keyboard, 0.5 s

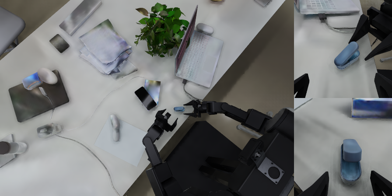R 245 1216 238, -89 45 3, 3 0 100, 54. L 143 1158 193, 60 45 67, 77 -7 -64, 85. Camera 1244, 0 97 25, 100 0 0

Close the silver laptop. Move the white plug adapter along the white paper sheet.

R> d12 r49 w37 k1 e2 l6 x54 L> a70 s20 k6 q11 j2 z5
